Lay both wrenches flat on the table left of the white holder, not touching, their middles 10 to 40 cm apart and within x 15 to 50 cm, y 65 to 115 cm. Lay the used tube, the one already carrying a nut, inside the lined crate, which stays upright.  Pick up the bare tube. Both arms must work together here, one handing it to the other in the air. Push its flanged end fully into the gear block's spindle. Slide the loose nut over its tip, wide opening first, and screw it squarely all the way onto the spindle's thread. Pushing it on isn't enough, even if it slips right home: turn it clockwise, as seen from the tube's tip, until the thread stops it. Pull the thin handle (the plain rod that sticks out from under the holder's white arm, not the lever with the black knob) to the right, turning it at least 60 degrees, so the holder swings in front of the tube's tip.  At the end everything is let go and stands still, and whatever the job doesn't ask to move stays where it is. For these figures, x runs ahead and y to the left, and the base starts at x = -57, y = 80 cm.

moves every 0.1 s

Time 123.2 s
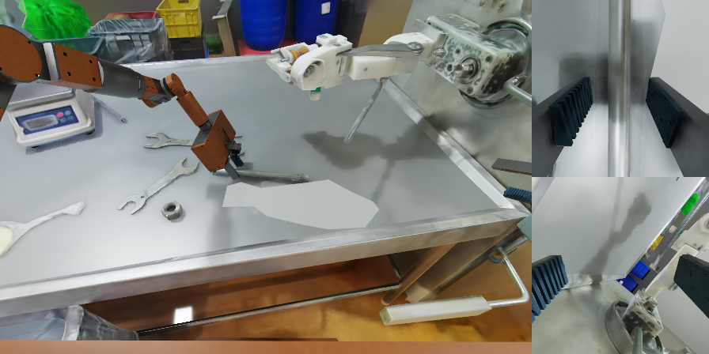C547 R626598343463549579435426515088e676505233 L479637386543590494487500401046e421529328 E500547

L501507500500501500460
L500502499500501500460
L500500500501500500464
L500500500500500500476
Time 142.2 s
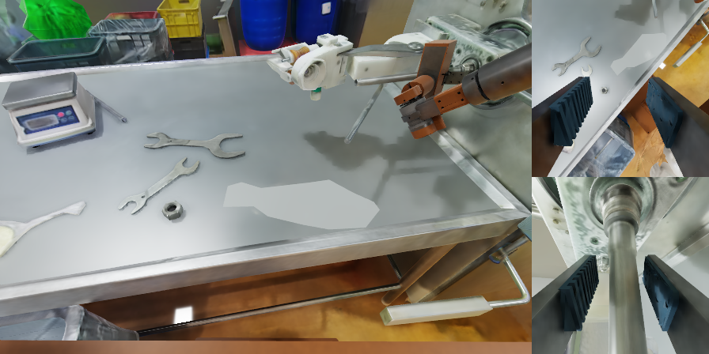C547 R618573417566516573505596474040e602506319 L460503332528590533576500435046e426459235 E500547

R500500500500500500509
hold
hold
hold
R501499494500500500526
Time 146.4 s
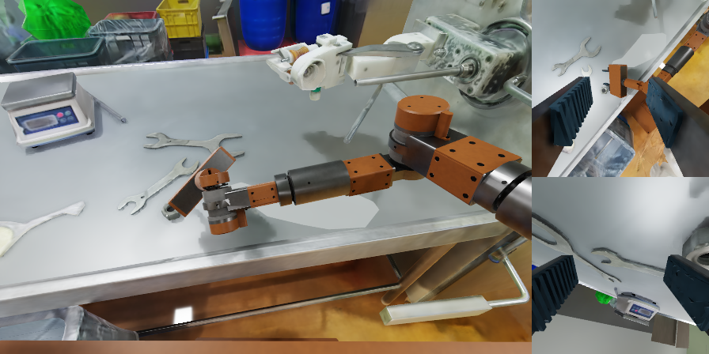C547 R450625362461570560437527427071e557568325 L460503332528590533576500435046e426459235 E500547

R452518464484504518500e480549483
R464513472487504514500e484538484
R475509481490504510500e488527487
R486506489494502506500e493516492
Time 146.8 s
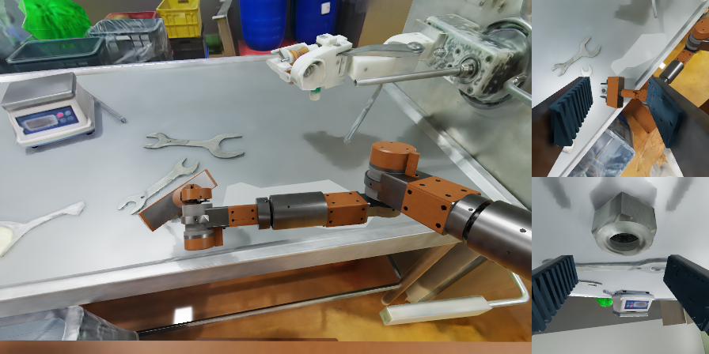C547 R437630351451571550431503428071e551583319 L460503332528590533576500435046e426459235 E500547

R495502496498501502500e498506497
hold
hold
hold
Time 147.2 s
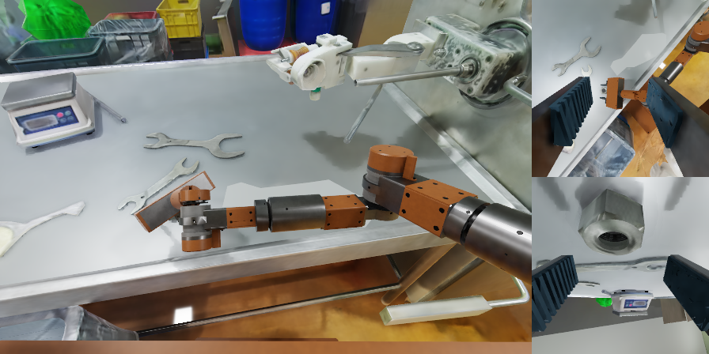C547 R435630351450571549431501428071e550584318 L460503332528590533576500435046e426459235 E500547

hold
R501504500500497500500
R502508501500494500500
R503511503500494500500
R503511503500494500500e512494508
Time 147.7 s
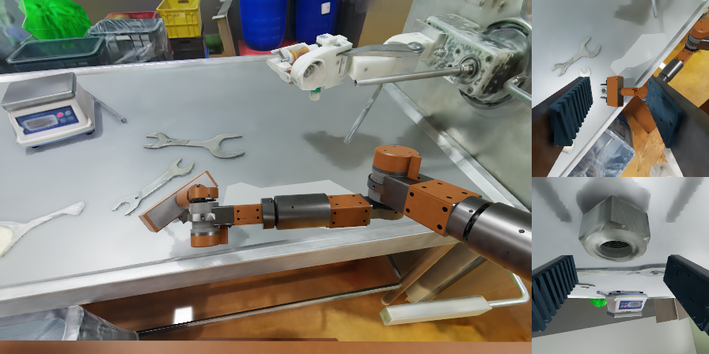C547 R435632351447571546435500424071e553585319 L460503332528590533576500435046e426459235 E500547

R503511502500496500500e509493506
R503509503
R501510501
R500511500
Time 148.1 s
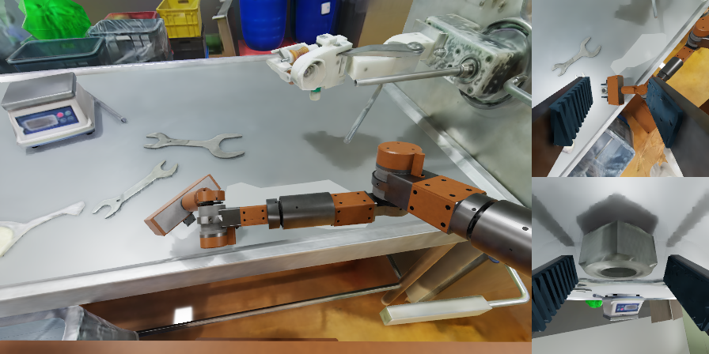C547 R436636351445571544438500421071e555584320 L460503332528590533576500435046e426459235 E500547

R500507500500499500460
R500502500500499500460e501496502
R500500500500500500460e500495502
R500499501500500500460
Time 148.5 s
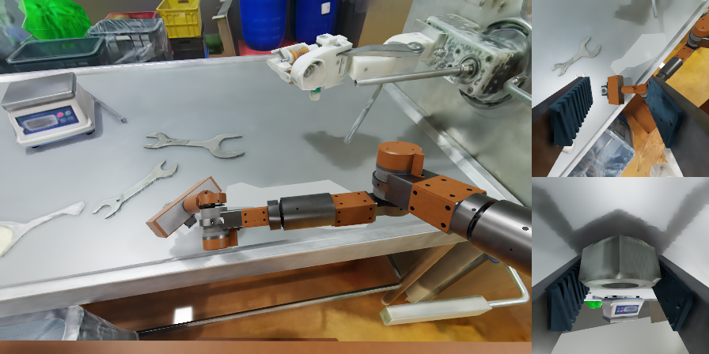C547 R436638351444571543439500421046e555584320 L460503332528590533576500435046e426459235 E500547

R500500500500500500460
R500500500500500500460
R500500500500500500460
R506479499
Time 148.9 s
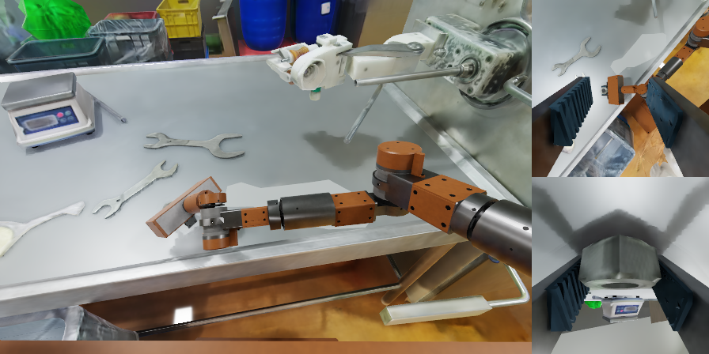C547 R437637351445571543439500421046e556583321 L460503332528590533576500435046e426459235 E500547

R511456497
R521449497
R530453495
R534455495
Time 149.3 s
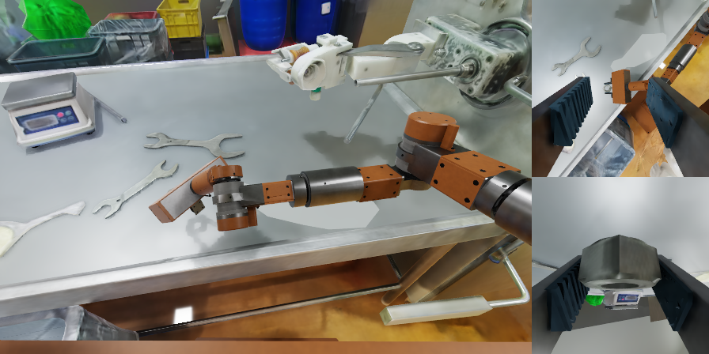C547 R446618348444571543439500421046e564572327 L460503332528590533576500435046e426459235 E500547

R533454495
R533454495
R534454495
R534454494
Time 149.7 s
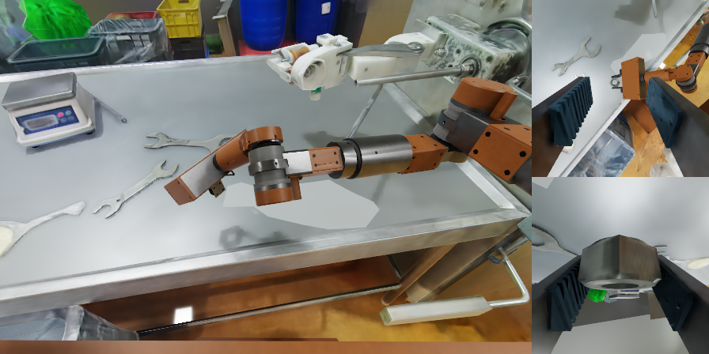C547 R461600345444571543439500421046e576560331 L460503332528590533576500435046e426459235 E500547

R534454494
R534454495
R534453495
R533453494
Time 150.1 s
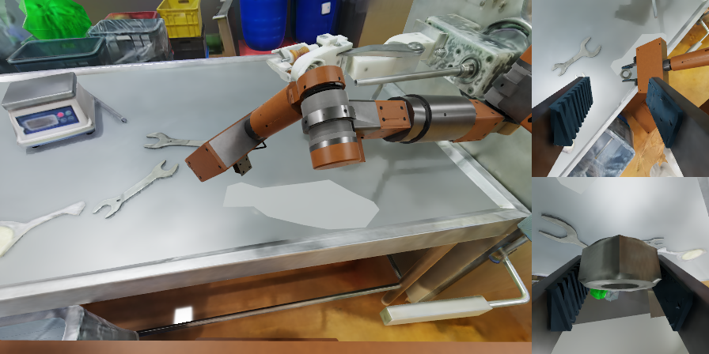C547 R475581343445572542439499421046e588547332 L460503332528590533576500435046e426459235 E500547

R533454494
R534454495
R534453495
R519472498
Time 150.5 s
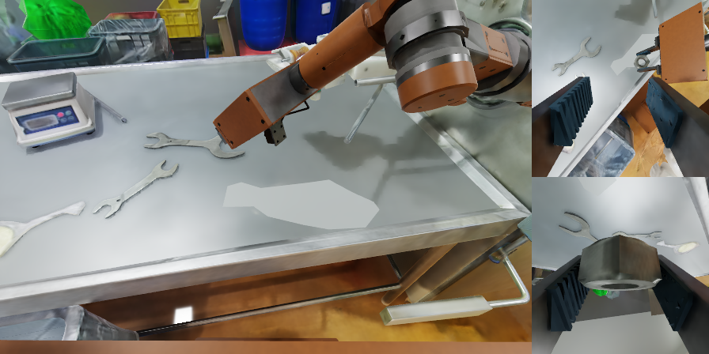C547 R488563340444571543438500421046e599536330 L460503332528590533576500435046e426459235 E500547

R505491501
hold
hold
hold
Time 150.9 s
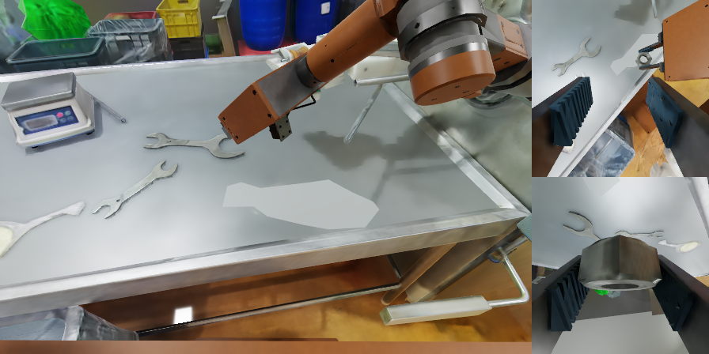C547 R489562341445571544438500422046e600534330 L460503332528590533576500435046e426459235 E500547

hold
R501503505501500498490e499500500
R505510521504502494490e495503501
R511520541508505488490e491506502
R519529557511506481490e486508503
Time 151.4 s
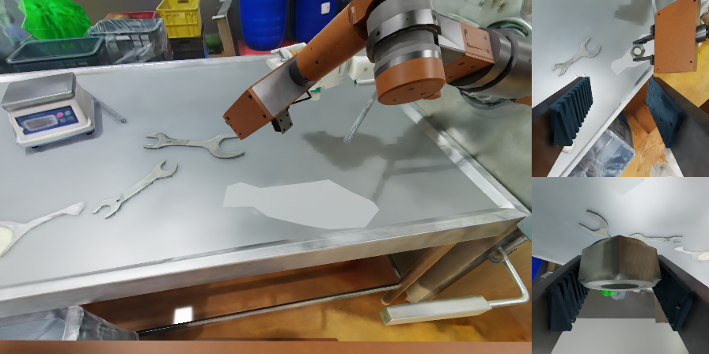C547 R491565350453572550436511424046e599535330 L460503332528590533576500435046e426459235 E500547

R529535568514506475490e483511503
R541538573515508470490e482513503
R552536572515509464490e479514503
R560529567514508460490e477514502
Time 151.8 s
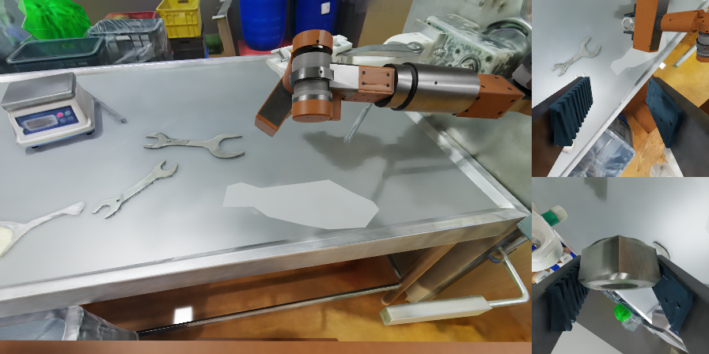C547 R512581384499569572448561441046e590541331 L460503332528590533576500435046e426459235 E500547

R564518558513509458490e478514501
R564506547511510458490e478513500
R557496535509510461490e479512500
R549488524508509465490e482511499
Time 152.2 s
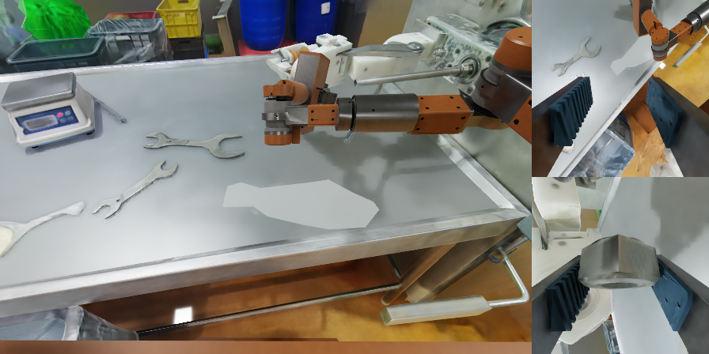C547 R538582403545543579488590458046e581546331 L460503332528590533576500435046e426459235 E500547

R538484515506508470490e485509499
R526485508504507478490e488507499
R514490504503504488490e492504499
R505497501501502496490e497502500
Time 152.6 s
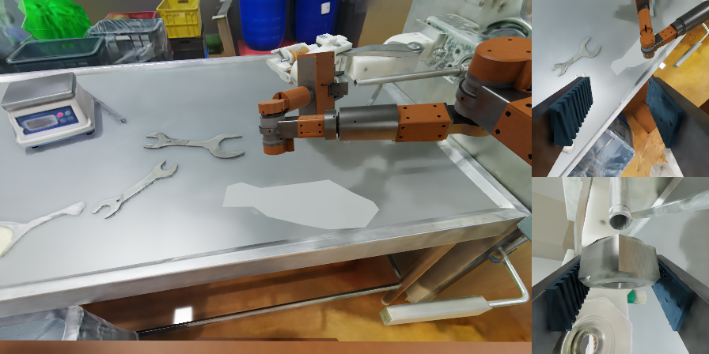C547 R548577407560524576510593463046e577549331 L460503332528590533576500435046e426459235 E500547

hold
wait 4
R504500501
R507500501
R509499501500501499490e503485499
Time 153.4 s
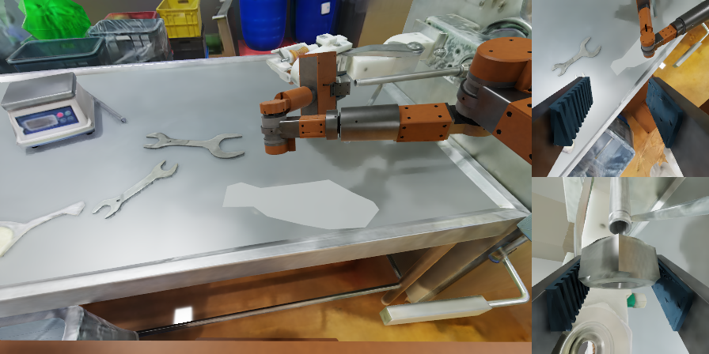C547 R550577407561524575510592463046e578548331 L460503332528590533576500435046e426459235 E500547

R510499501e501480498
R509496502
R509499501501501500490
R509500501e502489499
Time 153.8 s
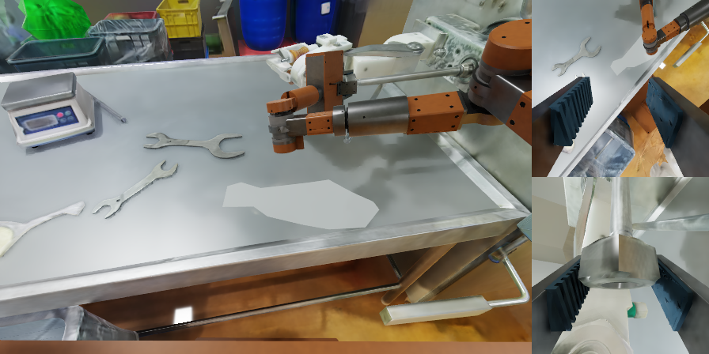C547 R554577407563523575510592463046e580543331 L460503332528590533576500435046e426459235 E500547

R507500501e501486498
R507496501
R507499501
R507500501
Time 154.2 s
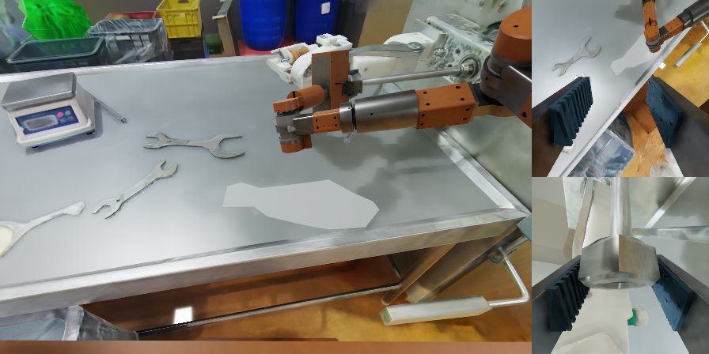C547 R557576408563522574510592463046e582539331 L460503332528590533576500435046e426459235 E500547

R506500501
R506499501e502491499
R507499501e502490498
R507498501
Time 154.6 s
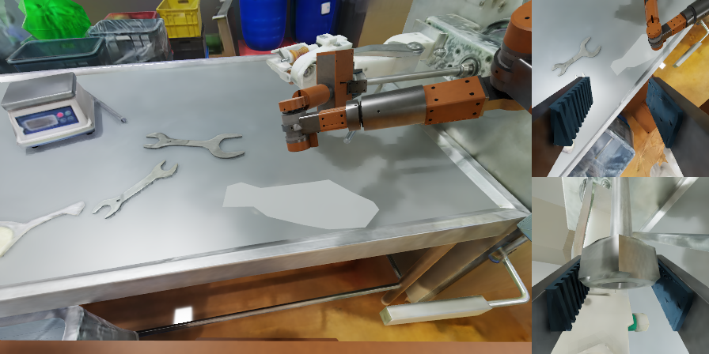C547 R559576408563523575510592463046e583537330 L460503332528590533576500435046e426459235 E500547

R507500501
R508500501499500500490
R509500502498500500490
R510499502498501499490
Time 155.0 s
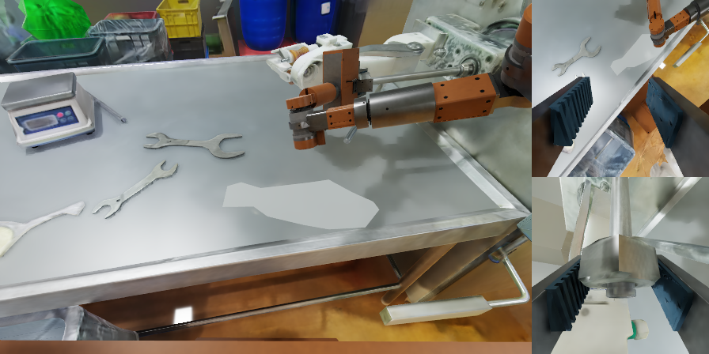C547 R563576408563523574510592462046e586536330 L460503332528590533576500435046e426459235 E500547

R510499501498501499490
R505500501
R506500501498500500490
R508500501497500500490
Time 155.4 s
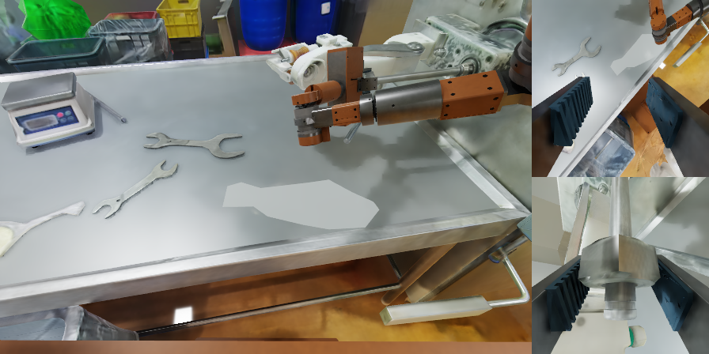C547 R566576409563525573511591459046e589535330 L460503332528590533576500435046e426459235 E500547

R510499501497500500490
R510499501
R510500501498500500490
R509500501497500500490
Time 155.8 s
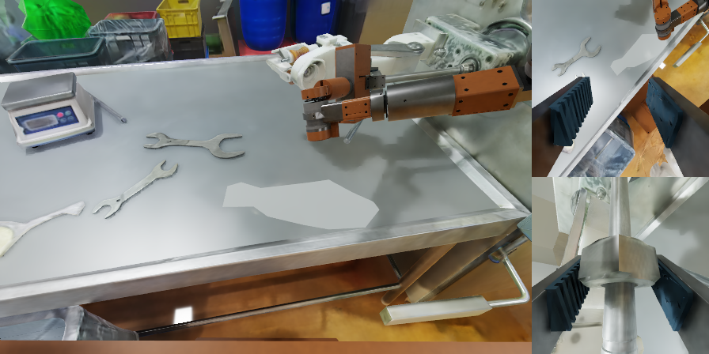C547 R570576409564528572511589456046e592534330 L460503332528590533576500435046e426459235 E500547

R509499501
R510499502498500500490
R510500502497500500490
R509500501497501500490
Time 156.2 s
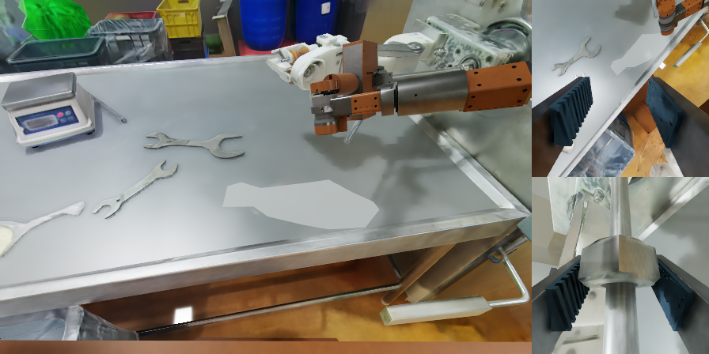C547 R574576410564531571511587452046e596532329 L460503332528590533576500435046e426459235 E500547

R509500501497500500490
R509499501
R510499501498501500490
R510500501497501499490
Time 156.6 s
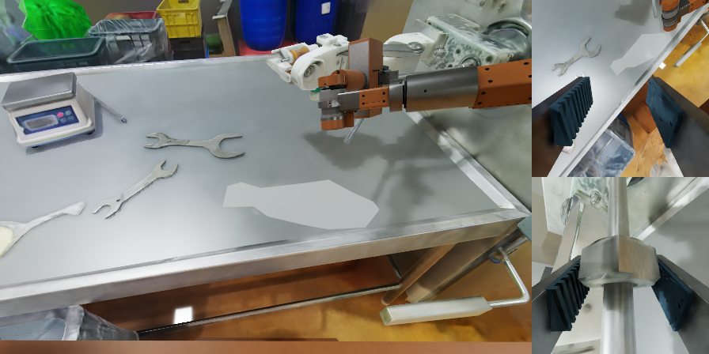C547 R577576410563533570511585449046e598531329 L460503332528590533576500435046e426459235 E500547

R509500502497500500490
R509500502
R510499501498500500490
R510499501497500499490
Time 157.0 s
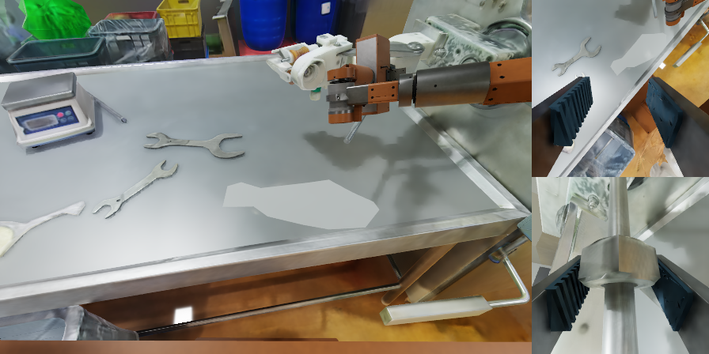C547 R582576411564536568512583446046e602530328 L460503332528590533576500435046e426459235 E500547

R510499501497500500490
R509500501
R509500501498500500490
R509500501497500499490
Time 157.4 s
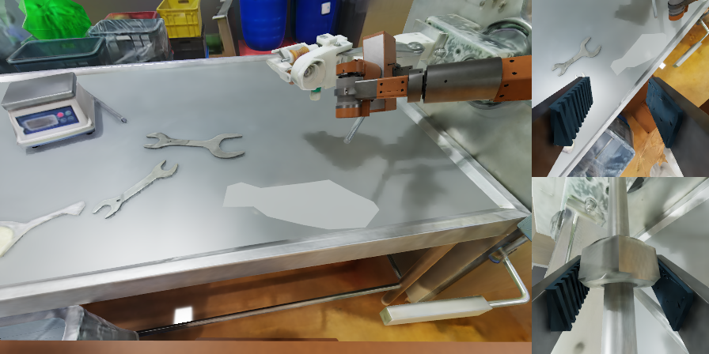C547 R585576411564538567512581443046e605529328 L460503332528590533576500435046e426459235 E500547

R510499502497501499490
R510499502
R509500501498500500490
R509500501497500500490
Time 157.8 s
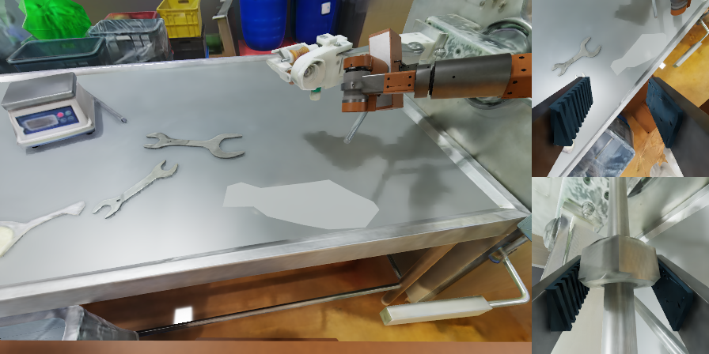C547 R589576412565540565512578439046e607528327 L460503332528590533576500435046e426459235 E500547

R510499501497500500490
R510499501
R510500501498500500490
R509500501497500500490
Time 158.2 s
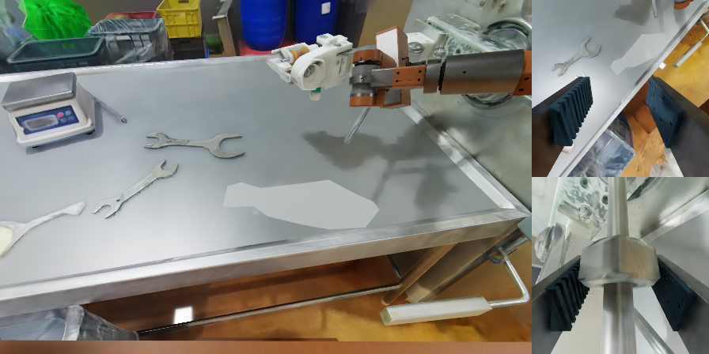C547 R593576412564543563513576436046e610527326 L460503332528590533576500435046e426459235 E500547

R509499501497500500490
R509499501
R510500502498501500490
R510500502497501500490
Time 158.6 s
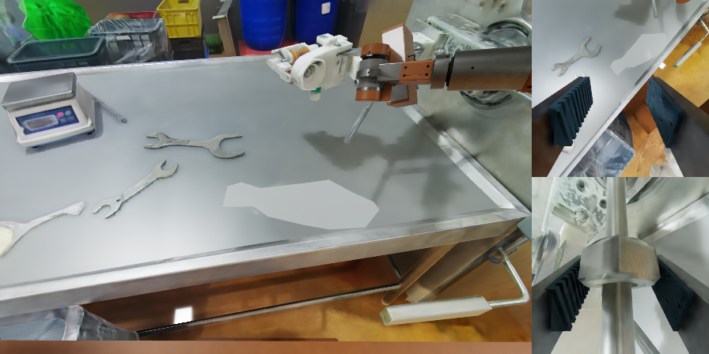C547 R597576413565545562512574434046e612527326 L460503332528590533576500435046e426459235 E500547

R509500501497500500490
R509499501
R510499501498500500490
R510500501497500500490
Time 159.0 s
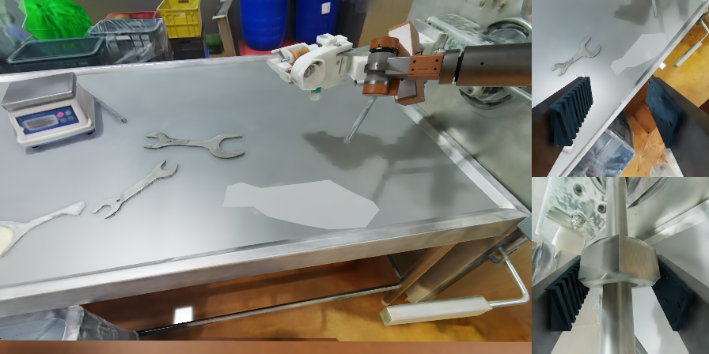C547 R600575413565547560513571431046e615526325 L460503332528590533576500435046e426459235 E500547

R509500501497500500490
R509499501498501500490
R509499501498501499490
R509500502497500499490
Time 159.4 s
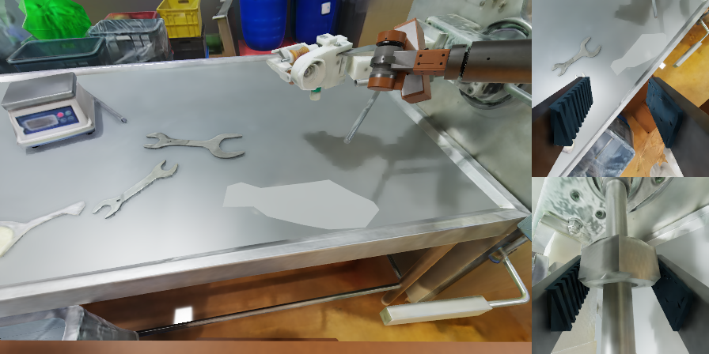C547 R605575414565549558513568428046e616525324 L460503332528590533576500435046e426459235 E500547

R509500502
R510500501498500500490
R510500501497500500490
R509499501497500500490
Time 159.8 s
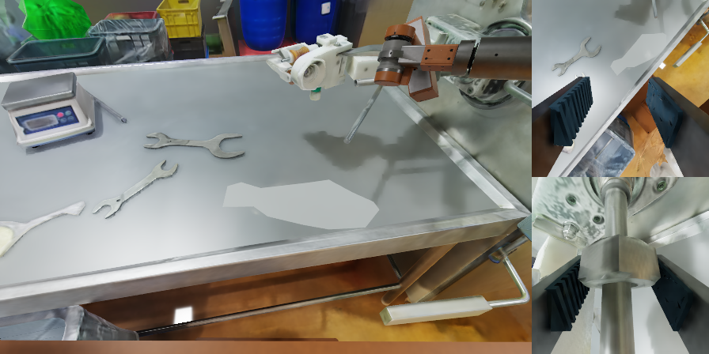C547 R608575414565551556513565426046e618525324 L460503332528590533576500435046e426459235 E500547

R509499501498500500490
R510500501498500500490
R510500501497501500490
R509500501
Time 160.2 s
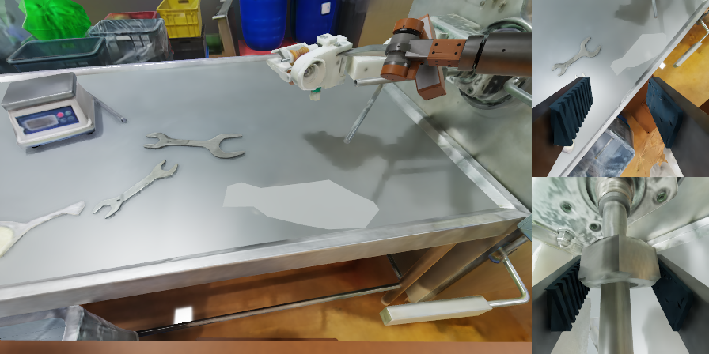C547 R613575415566553554513562423046e620524323 L460503332528590533576500435046e426459235 E500547

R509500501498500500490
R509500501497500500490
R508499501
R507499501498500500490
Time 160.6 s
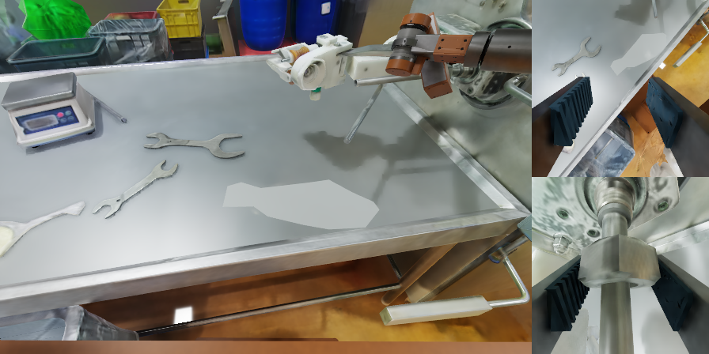C547 R616575415566555552513560421046e621524322 L460503332528590533576500435046e426459235 E500547

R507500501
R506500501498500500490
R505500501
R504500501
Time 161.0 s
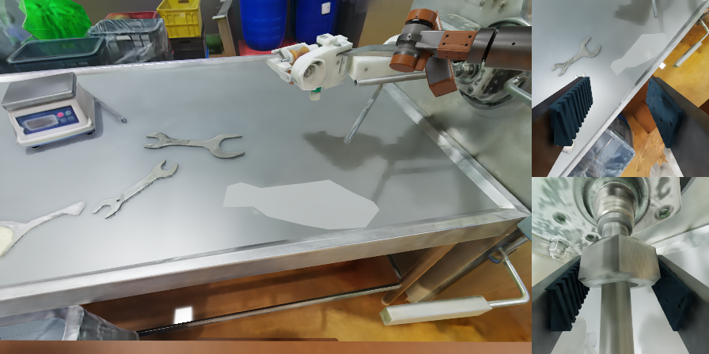C547 R618575416566556551513558419046e622524322 L460503332528590533576500435046e426459235 E500547

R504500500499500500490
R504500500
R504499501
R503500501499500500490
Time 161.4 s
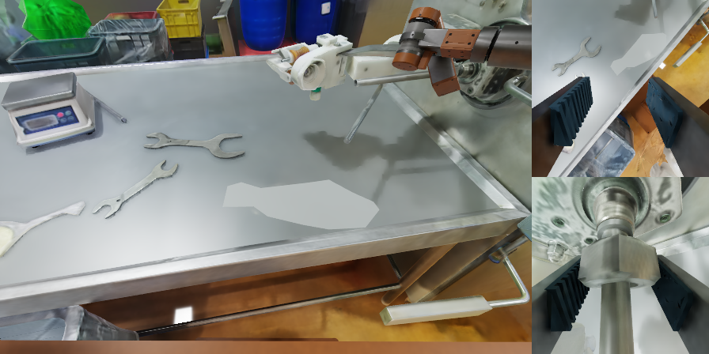C547 R620575416566556550513557419046e623524322 L460503332528590533576500435046e426459235 E500547

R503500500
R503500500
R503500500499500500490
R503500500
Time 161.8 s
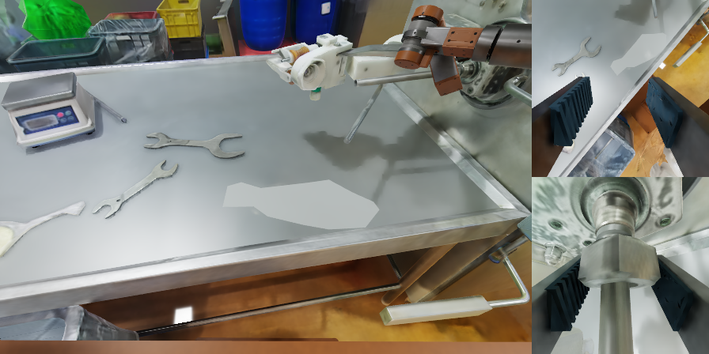C547 R621575416566557549513556418046e623524322 L460503332528590533576500435046e426459235 E500547

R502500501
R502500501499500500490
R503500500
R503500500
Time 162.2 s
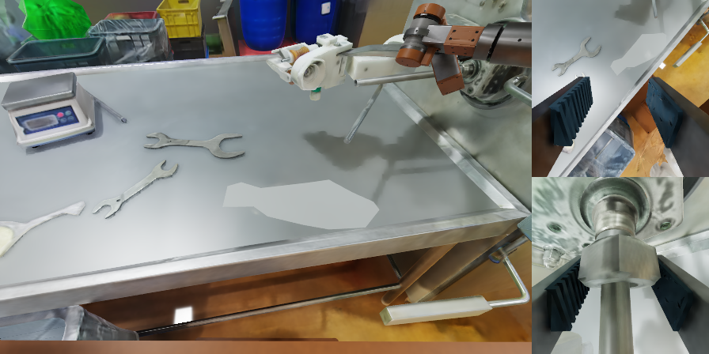C547 R622575416566558549513555417046e623524322 L460503332528590533576500435046e426459235 E500547

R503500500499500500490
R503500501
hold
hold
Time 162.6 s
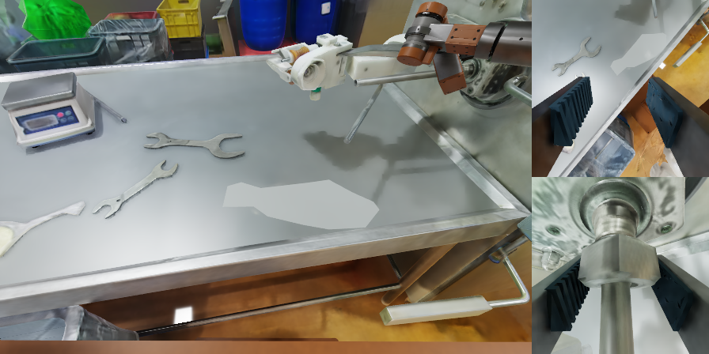C547 R623575416566558548513554417046e623524321 L460503332528590533576500435046e426459235 E500547

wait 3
R501500500
R502500501
R502500502
R502500502
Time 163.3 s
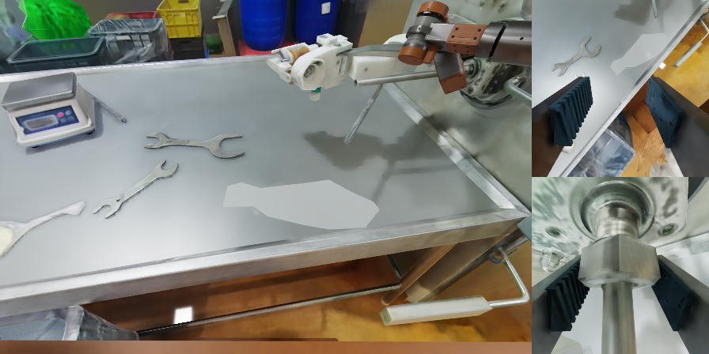C547 R624574417566558548513554417046e623524321 L460503332528590533576500435046e426459235 E500547

R502500501
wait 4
R501500500
R503500501
R504500501
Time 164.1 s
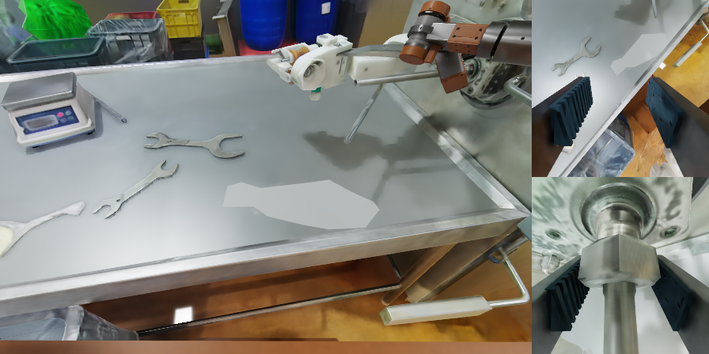C547 R624574417566558548513554417046e624524321 L460503332528590533576500435046e426459235 E500547

R504500500
R502500500
R502500500
R503500500
